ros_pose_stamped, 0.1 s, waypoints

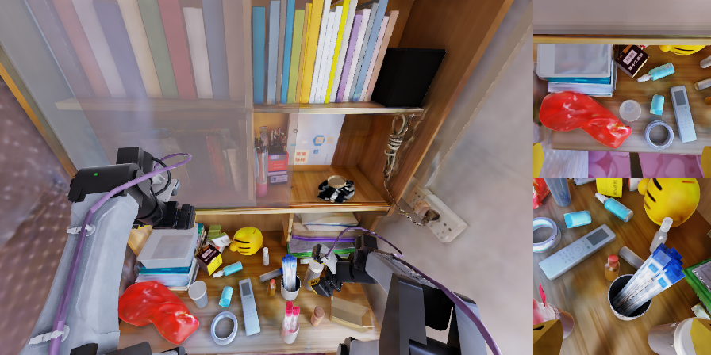R 247 -174 256, 38 68 -63, 89 -45 6, 75. L 276 257 475, 47 2 -88, 0 -100 -2, 93. Camera -83 21 872, 82 -5 -57, -4 -100 3
right_pose: {position: {x: 0.2470, y: -0.1745, z: 0.2559}, orientation: {x: -0.761, y: -0.485, z: -0.381, w: 0.202}}
right_gripper: {position: 0.0749}
left_pose: {position: {x: 0.2760, y: 0.2567, z: 0.4750}, orientation: {x: -0.970, y: 0.005, z: -0.242, w: 0.010}}
left_gripper: {position: 0.0930}

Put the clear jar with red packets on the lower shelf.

right_pose: {position: {x: 0.2221, y: -0.1560, z: 0.2339}, orientation: {x: -0.749, y: -0.488, z: -0.392, w: 0.215}}
right_gripper: {position: 0.0757}
